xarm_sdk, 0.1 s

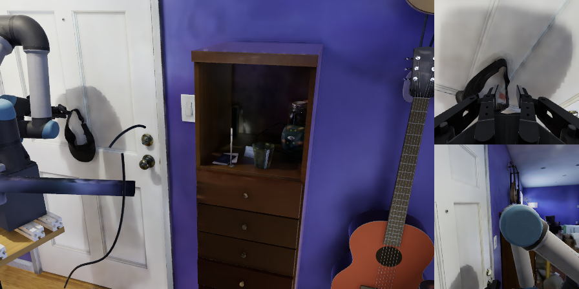R -271 428 49, -4 92 -38, 86 22 45, 30. Camera 1214 -542 493, -51 79 -35, 84 54 0
arm.set_servo_cartesian([-270.7, 428.4, 48.8, 130.0, -53.9, 148.3])
arm.set_gripper_position(302)

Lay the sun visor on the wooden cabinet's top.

arm.set_servo_cartesian([-272.9, 427.8, 44.9, 129.3, -53.9, 149.7])
